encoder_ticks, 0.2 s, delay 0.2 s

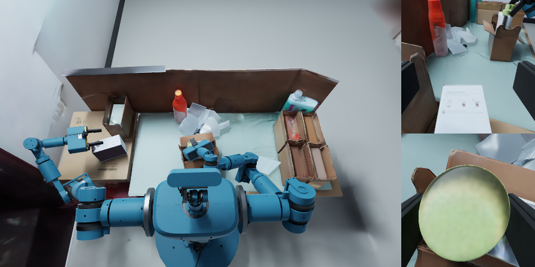R joints 146 -107 15 111 19 -113 -114, 393 16 234, 57 30 -77, 46 -89 0, 51. L joints -109 -55 61 -85 -105 110 64, 446 520 272, 26 -93 -25, -96 -28 2, 72. Camera -166 -8 1396, 48 -2 -88, -3 -100 1
3705,829,2221,3309,2269,758,752,51,805,1421,2740,1086,857,3299,2771,72

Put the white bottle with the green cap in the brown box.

3644,883,2158,3295,2214,839,759,11,805,1421,2740,1086,857,3299,2771,72
